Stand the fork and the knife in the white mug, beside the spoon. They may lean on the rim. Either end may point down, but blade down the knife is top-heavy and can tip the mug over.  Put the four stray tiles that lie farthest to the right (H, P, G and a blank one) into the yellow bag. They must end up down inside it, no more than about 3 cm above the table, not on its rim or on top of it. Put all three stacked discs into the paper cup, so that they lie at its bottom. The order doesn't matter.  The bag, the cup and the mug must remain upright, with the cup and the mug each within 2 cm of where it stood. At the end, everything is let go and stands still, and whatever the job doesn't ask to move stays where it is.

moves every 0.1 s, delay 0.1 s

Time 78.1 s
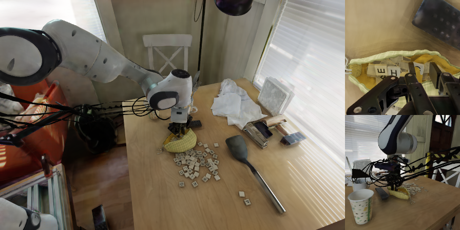C545 R507667383500600498577501563027e417539334

R510456485500503500500
R522469467500506500500
R533483452500509500500
R544496437499511500500
R552503429499511500500
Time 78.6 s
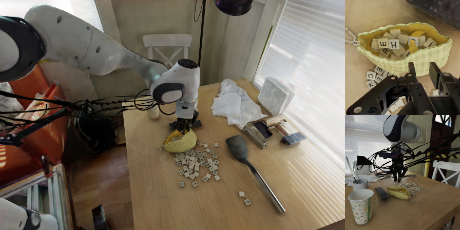C545 R515655372500600499582501557027e419533328

R557506427500511500510
R560508428500511499510
R562511432500511499507e540523484
R564514436500510499500e543530485
R566518438500510500500
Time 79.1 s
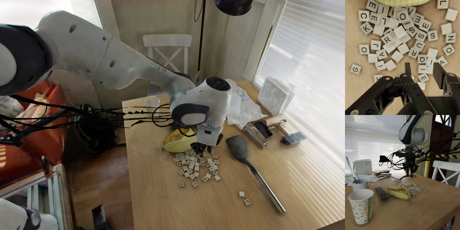C545 R535655341499600498591501543038e431536320

R567521438500510500500
R568524439501510500500
R569526441501510499500
R564528448501508499500
R559530455501507499500
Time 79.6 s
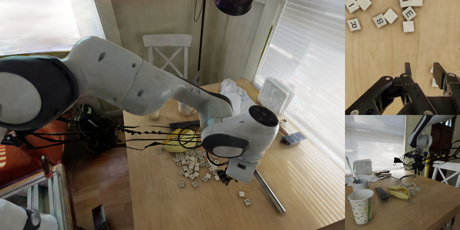C545 R556659313499600498596501527038e445545312

R545539473501504500500
R534547488
R523541502
R516531510
R512520512
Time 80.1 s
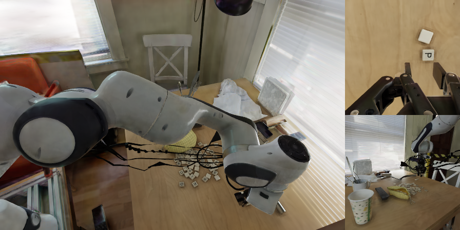C545 R565668302499600498597502522038e454557306

R511512512
R509508508
R508504504
R505502501
R503499499
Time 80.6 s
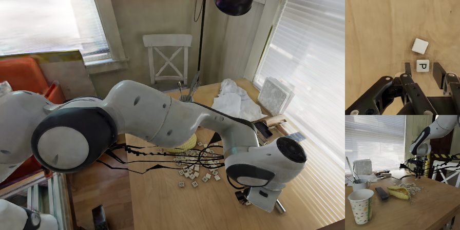C545 R568672305499600500597501523038e456562306

R501498498
R499498499
R498499499
R498500500
R498500500
